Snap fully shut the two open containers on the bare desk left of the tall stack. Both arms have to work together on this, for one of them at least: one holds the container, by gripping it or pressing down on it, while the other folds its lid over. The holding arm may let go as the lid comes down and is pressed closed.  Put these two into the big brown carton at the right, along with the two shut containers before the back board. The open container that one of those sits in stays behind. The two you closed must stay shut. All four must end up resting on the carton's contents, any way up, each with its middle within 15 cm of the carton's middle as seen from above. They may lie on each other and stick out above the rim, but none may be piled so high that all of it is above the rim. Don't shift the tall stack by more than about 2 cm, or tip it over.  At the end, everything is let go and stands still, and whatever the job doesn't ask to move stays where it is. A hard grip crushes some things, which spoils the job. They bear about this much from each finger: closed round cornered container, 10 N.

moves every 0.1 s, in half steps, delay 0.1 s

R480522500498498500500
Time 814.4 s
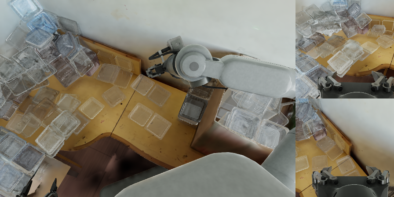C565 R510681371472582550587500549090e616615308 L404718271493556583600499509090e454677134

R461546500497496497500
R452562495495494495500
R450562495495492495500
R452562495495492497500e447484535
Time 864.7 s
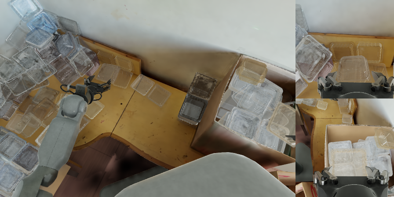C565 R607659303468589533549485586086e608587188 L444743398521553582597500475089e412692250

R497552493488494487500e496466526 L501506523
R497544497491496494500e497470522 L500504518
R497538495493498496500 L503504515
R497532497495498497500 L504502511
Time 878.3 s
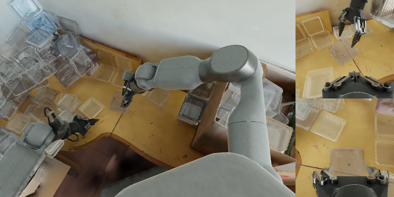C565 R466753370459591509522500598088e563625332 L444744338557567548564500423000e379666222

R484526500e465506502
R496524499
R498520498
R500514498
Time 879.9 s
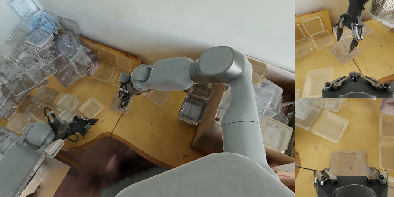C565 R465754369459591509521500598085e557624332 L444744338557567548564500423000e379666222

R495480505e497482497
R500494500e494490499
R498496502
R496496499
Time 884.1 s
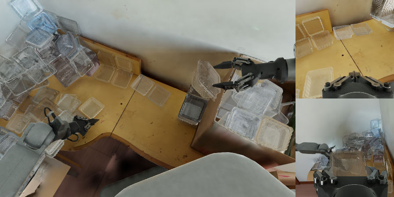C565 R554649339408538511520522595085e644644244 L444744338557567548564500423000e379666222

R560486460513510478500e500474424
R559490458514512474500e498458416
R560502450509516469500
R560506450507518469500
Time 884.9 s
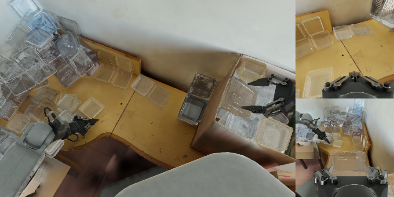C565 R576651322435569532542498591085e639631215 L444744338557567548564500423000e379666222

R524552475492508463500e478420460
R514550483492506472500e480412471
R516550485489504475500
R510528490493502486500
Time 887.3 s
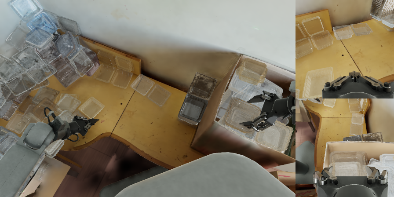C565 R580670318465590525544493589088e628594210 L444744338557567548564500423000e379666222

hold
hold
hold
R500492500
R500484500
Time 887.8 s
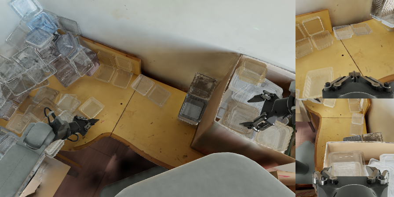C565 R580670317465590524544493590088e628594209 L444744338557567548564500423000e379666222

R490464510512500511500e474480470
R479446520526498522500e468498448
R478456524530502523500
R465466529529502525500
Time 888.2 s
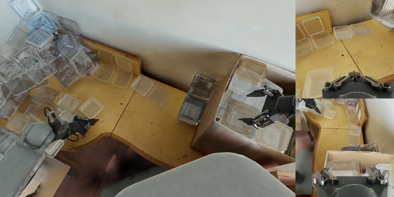C565 R576661321455581537544485588088e626596204 L444744338557567548564500423000e379666222

R448474532528498531500
R445478537526498532500
R438484538521500533500e522554503
R436486537517502533500e524548511
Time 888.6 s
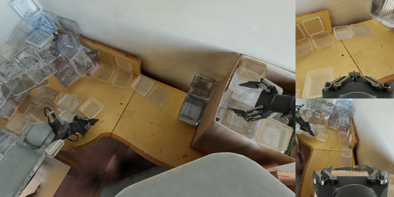C565 R565656329440561551549478585088e628607200 L444744338557567548564500423000e379666222

R436492537513502532500
R436492539513502532500
R434496539510504529500
R435500537507504524500
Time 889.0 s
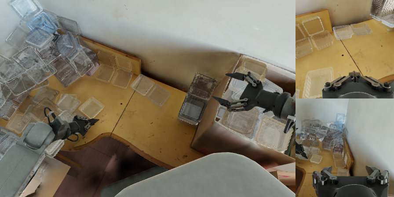C565 R554654338431542559557481580088e634615206 L444744338557567548564500423000e379666222

R431506536503504521495
R431510536502506519495
R431510536500504516494
R431514534497504514494
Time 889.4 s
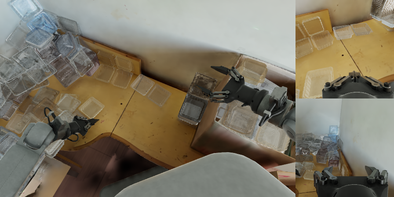C565 R543655347431532565564486576084e639619218 L444744338557567548564500423000e379666222

R431518536494504509494
R430522532492504507494
R430526532489504504494
R430534532485502501494
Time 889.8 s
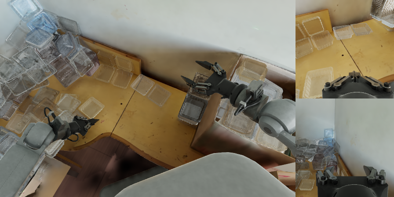C565 R532660356434532568570493571076e643623237 L444744338557567548564500423000e379666222

R431528532488502499494
R437532533488502497494
R436536531487502495494
R437538533485502493494
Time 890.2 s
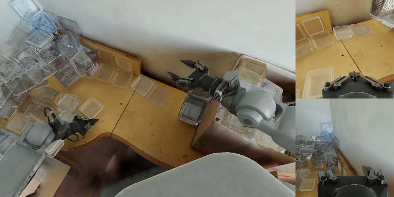C565 R522667363438541567573498568068e643628259 L444744338557567548564500423000e379666222

R438540529485502493494
R440544530486502491494
R441546528484500490494
R443548526486500489494
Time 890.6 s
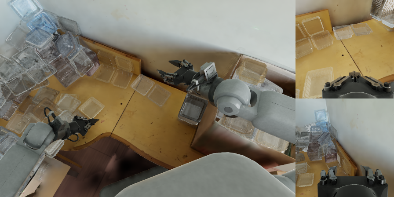C565 R512677369444553564575500566060e637633280 L444744338557567548564500423000e379666222

R449550526488502487494
R450554522487502487494
R453560518487502487494
R455560519489502485494e440502577
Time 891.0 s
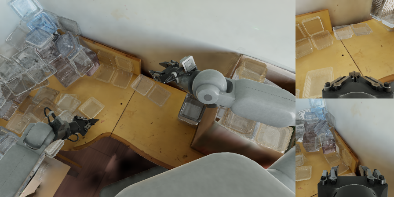C565 R505688375452564561577498563053e627637297 L444744338557567548564500423000e379666222

R458564515489502483494e437496572
R462560516493500484494
R462564512493500484494
R469570512492502482494
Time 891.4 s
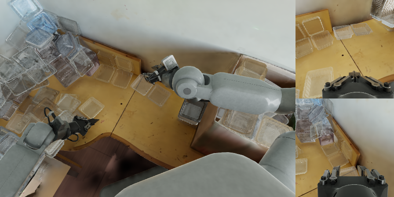C565 R499700378462572558578492562045e615638310 L444744338557567548564500423000e379666222

R468574507492500482494e433488555
R470574506494500482494e431480550
R477566511496500481494
R477568509494498482494
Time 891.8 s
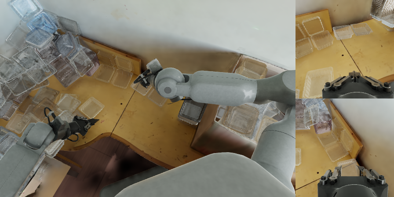C565 R495715380472579554578485561037e603638319 L444744338557567548564500423000e379666222

R478574507491496484494
R483576504492496482494e431482534
R485576503494496482500e429472533
R486568509496494483500
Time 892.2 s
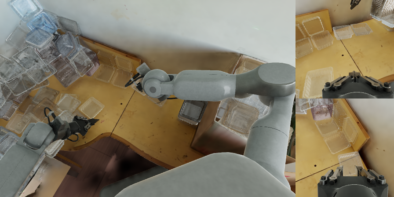C565 R492730381481585549574480564030e591637325 L444744338557567548564500423000e379666222

R488570510493492484500
R490574506491490484500e434486520
R495574505491490484500e430478519
R495560511495490485500
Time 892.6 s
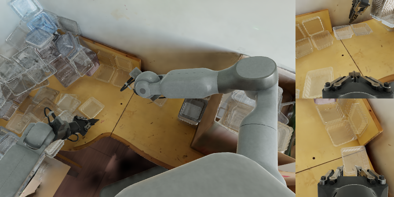C565 R491745382487590543568476570030e579636329 L444744338557567548564500423000e379666222

R496538509496494491500
R499536504495494493500e455480509
R501536504495492493500e451470508
R502526511498492491500
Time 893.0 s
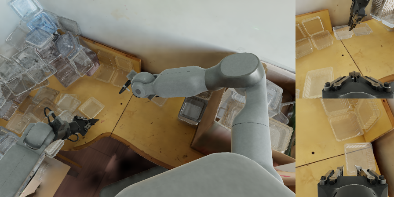C565 R490754382490592538562476574030e570633331 L444744338557567548564500423000e379666222

R500518510499494494500
R499518506499496496500e462478504
R500520500497496495500e456470503
R500508508499496494500
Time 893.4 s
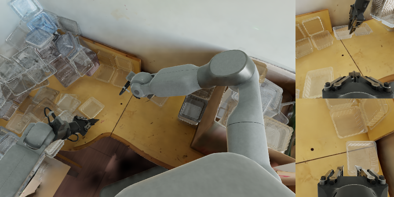C565 R491758382492593536559475577030e564630332 L444744338557567548564500423000e379666222

R498506510501496496500
R499512504e467480501
R502514500498498498500e461474500
R501502506
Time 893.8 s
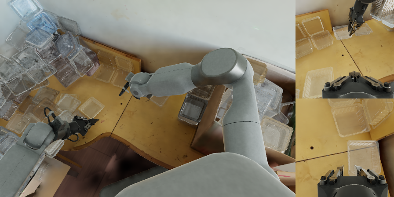C565 R491761382493594535557475578030e559627332 L444744338557567548564500423000e379666222

R498496510
R499498506
R499498504
R497498503
R497498503
hold
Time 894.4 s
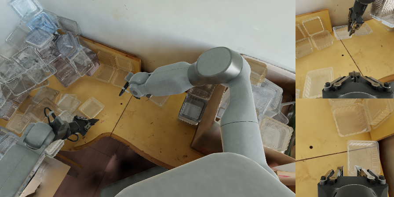C565 R490760383494593535557474578030e556626332 L444744338557567548564500423000e379666222

hold
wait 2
R498520510 L500500500500500500504
R496540518
R501544513
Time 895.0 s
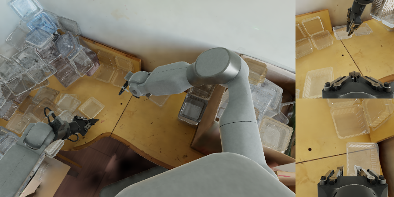C565 R490764386493593536557474578030e554628332 L444744338557567548564500423000e379666222

R501536506e467510499
R500518502500500500494e474498498
R502506500500498498494
R500500502500500500488
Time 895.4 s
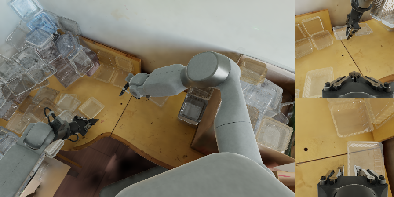C565 R490768387493593535557475578025e551630332 L444744338557567548564500423000e379666222

R500500500500500500488
R500500498500500500488
R500500498500500500490
R500500498500500500492
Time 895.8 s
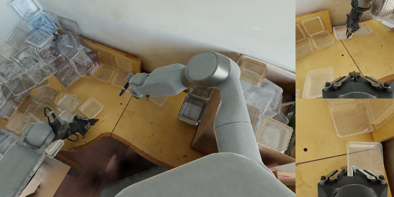C565 R490768387493593535557475578009e550630332 L444744338557567548564500423000e379666222

R500500500500500500494
R500500500500500500495
R500500500500500500495
R500500500500500500495
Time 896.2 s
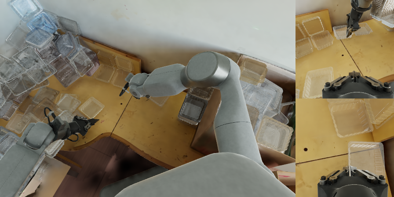C565 R490767387493593535557474578005e551629332 L444744338557567548564500423000e379666222

R497486487500500500504
R494472472
R484476451500488500500
R479486436500476500500e497464497
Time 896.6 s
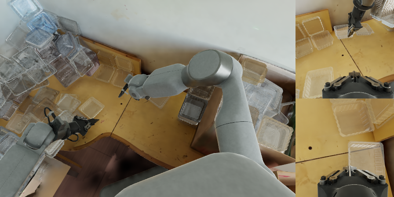C565 R488764382492593536555474580006e551626332 L444744338557567548564500423000e379666222

R486496442498478500500e493470496
R484498443498478498500
R475498439500474500500
R473502437500476500500
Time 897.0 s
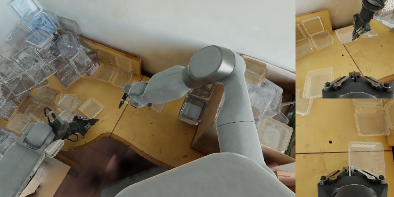C565 R484763370486593533540474588006e550622331 L444744338557567548564500423000e379666222

R470502442500478498500
R459502444500474498500
R456502449498476500500
R455506451498478500500
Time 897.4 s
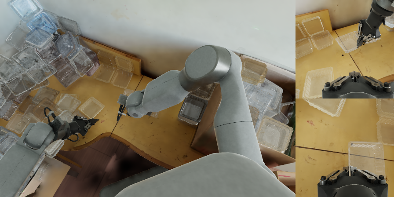C565 R476764358481593530525475593006e546620331 L444744338557567548564500423000e379666222

R449506452500476500500
R457508456500480500500
R469518464500490500500e487526501
R474528470e491540502
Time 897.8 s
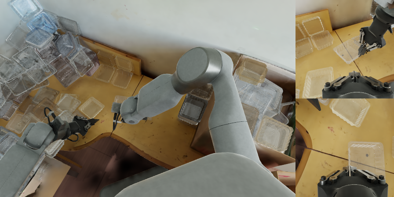C565 R468765351478593529513474596006e542621330 L444744338557567548564500423000e379667223

R486524479498500500525 L499512514500504500500
R495510493498500500525 L495526530500510500500
R509476496500500500518 L489534539500510500500
R525452491500500500505 L486534538500506502500
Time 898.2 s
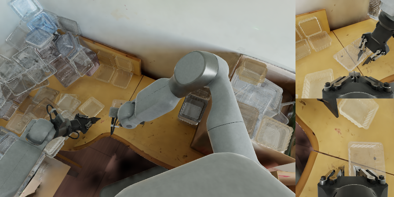C565 R467766348478593528513475596029e543623331 L445748343560566545559500420000e382668228

R547454502492500500525 L489534532500506502500
R564470516485500503524 L495534530500506500500
R554484524491502502517 L494524519
R556496525489504502500 L495520513498502502500
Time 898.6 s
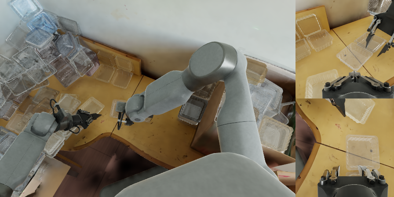C565 R477760349476595521513481597052e552617331 L445754348562566542556500417000e385671235

R561504520481502502500 L497518514
R564504533485504501500e535480498 L499516514
R562506536487504501500e529486496 L498518510
R565512529484500500500 L502520511
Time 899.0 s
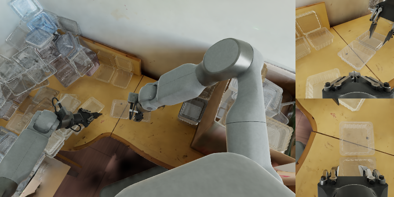C565 R487761351474596509512494599053e560614331 L445757351562567541556500417000e388673239

R559512531485502501500 L504518509e513516507
R546522524494504501500 L503520507e513518505
R536532514 L503518507
R534536503 L503516505
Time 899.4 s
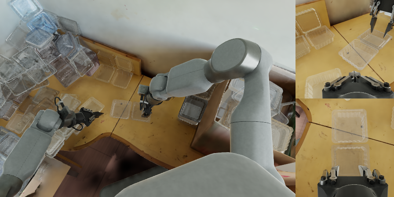C565 R496764355473596503513501599053e564615331 L446760352562567541555500417000e390675241

R524526503 L502512502
R514520501 L503514505
R510516500 L505518505
R508514500 L505520503
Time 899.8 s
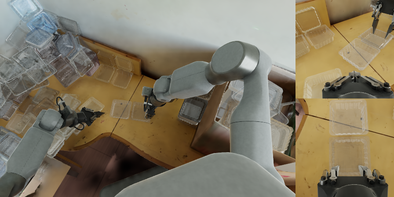C565 R498768355474596503513501599053e565618331 L447762354562567541555500417000e391676242

R508510502 L500514500
R506508501 L500512502
R505506503 L502512502
R503506503 L504514501
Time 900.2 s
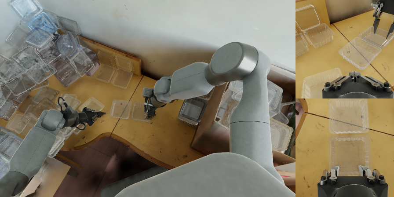C565 R499769355474596503513501599053e565619331 L448764354562567541555500417000e393677244

R503506503 L504514501
R504506501 L503514503
R502506500 L502510500
R502506500 L498506500
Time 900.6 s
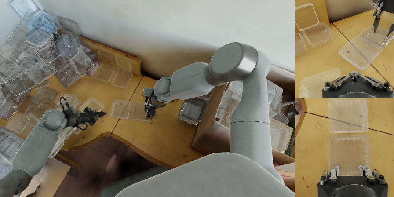C565 R499770356474596503514501599053e565619331 L449766355562567541555500417000e394678244

R504504501 L498504498
R504504499
R504504499
R504504499
R504504499
R504504499
R504504499
R502498500
R500490500
R494494501
R489500504
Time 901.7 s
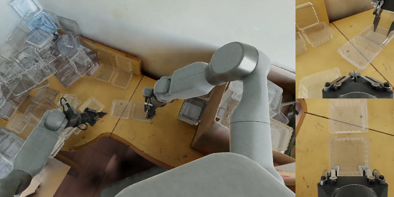C565 R498769356474596503514501599053e565619331 L449767355562567541555500417000e394678244

R489504504
R494508501
R498512500
R498510500
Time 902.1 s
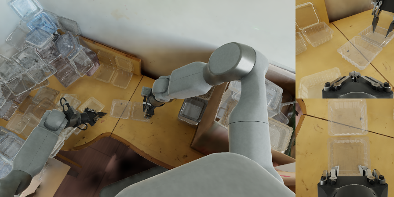C565 R497769356474596503514501599053e564619331 L448767355562567541555500417000e394678244

R498506500
R500504498
R500504498
R500504498
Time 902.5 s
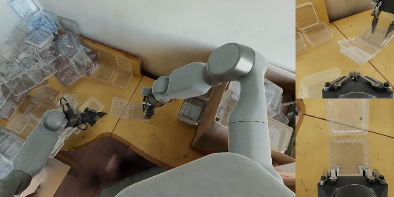C565 R497770357474596503514501599053e563620331 L448767355562567541556500417000e394678245

R500504498
R500504498
R500504498
R500504498 L511504506
R500504498 L522508513
R500504498 L542504515
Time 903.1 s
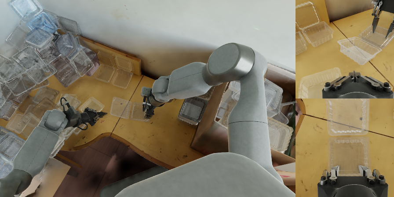C565 R497770357474596503514501599053e563620331 L450767356562567541556500417000e395679245

R500504498 L552500516
R500504498 L542472513
R500504498 L528448512
R500504498 L523430515
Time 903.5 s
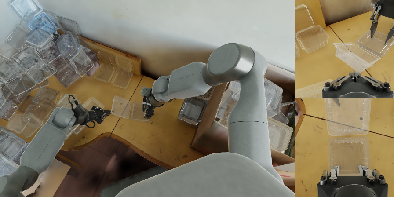C565 R497770357474596503514501599053e563620331 L458764358561568541556499417000e397679247

R500504498 L531426515
R500504498 L531444509e497498497
R500504498 L539452507e503506497
R500504498 L553454501
